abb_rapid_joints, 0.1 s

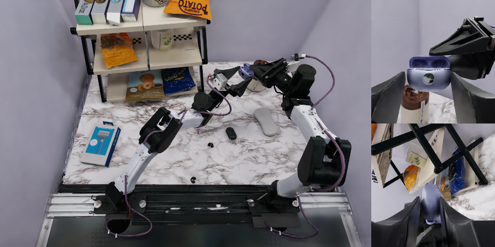R joints -7 86 60 22 -37 63, 451 -228 297, 86 51 -5, 17 -38 -91, 28. L joints -46 141 99 80 9 -8, 440 -185 278, 44 -67 60, -84 -54 2, 63. Camera -184 54 959, 50 -1 -86, -1 -100 1
T_ROB_R: MoveAbsJ [-6.6,86.1,60.4,21.9,-37.1,62.5], vmax, fine, tool0;
T_ROB_R: g_MoveTo 27.6;
T_ROB_L: MoveAbsJ [-45.7,140.6,98.5,80.3,8.5,-8.2], vmax, fine, tool0;
T_ROB_L: g_MoveTo 62.8;

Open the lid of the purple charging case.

T_ROB_R: MoveAbsJ [-7.9,88.3,57.4,28.9,-39.1,79.7], vmax, fine, tool0;
T_ROB_R: g_MoveTo 20.8;
T_ROB_L: MoveAbsJ [-45.7,140.5,98.6,79.7,8.7,-7.9], vmax, fine, tool0;
T_ROB_L: g_MoveTo 22.0;
